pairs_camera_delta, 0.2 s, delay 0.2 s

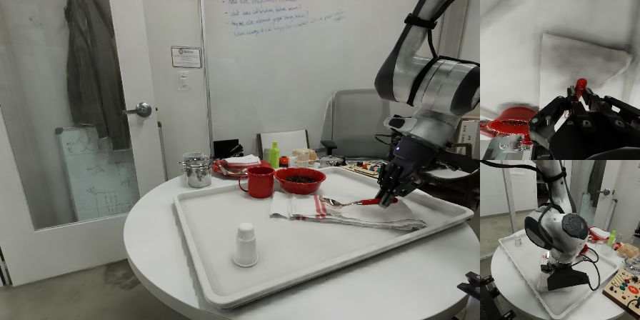R 356 102 584, -42 88 22, -4 22 -97, 16. Camera 300, -3 -97 -25

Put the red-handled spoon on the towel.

position x=-9 y=+6 z=+23 rotation rx=+1.3 ry=-0.9 rz=+1.8 grip=-16
